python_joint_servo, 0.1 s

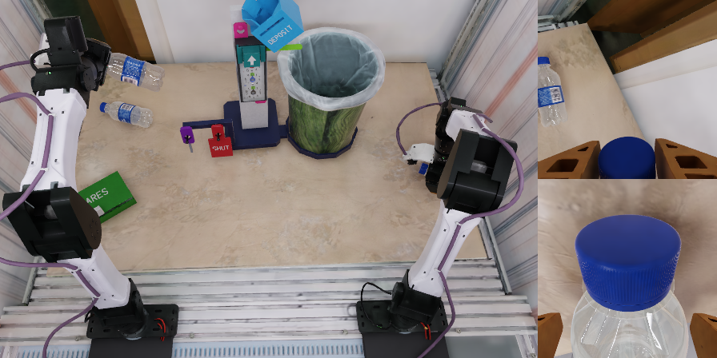R joints -19 122 87 -54 16 -84, 359 -483 29, -8 -27 -96, 90 -44 5, 80. L joints 6 101 103 -37 -4 -65, 506 369 329, 81 17 -56, 58 -39 72, 29. Camera -168 -5 967, 49 0 -87, -2 -100 -1
right.servo_j([-0.339, 2.134, 1.518, -0.940, 0.281, -1.459])
right.gripper.move(0.080)
left.servo_j([0.108, 1.757, 1.805, -0.641, -0.074, -1.132])
left.gripper.move(0.029)

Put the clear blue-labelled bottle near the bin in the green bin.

right.servo_j([-0.339, 2.133, 1.517, -0.936, 0.287, -1.458])
right.gripper.move(0.074)
left.servo_j([0.033, 1.692, 1.871, -0.397, -0.054, -1.021])
left.gripper.move(0.022)
